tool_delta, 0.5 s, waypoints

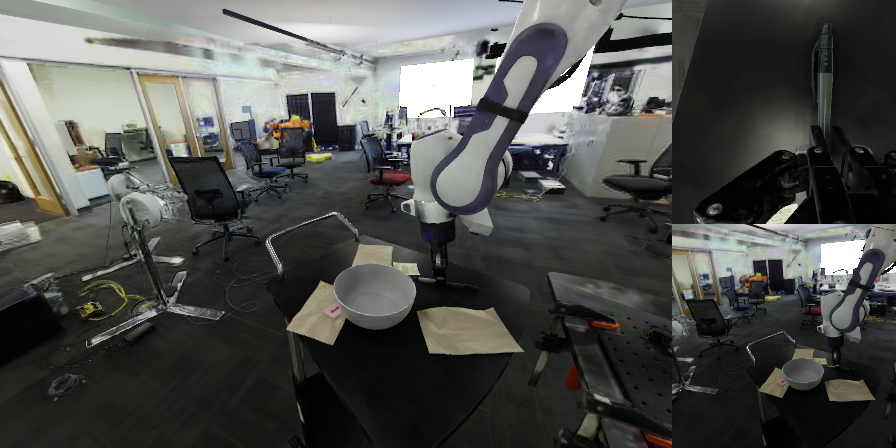R 236 406 530, 16 99 -6, -36 0 -93, 11. Camera 420, -2 42 91, 100 5 0

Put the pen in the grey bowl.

R505501491500500500489
